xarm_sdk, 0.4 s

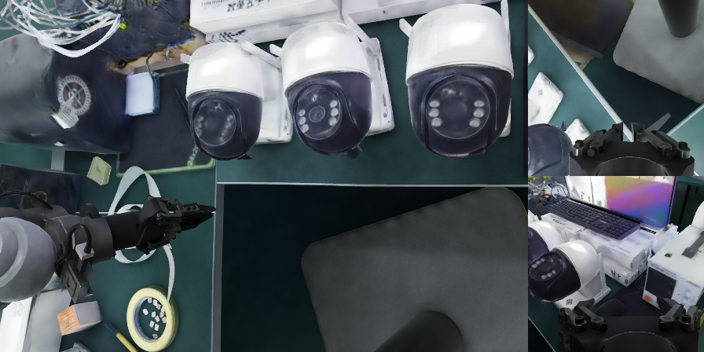R 292 -448 190, 74 31 -60, 38 -92 -1, 89. L 340 124 89, 6 -39 -92, -41 83 -38, 14. Camera 209 -290 693, 22 44 -87, -27 -83 -49
right.set_servo_cartesian([292.2, -448.1, 189.6, -179.4, -53.4, 22.0])
right.set_gripper_position(850)
left.set_servo_cartesian([340.1, 124.3, 88.7, -157.7, -6.6, -156.1])
left.set_gripper_position(133)

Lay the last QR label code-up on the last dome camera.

left.set_servo_cartesian([340.9, 143.1, 95.1, -162.9, -7.6, -156.8])
left.set_gripper_position(140)
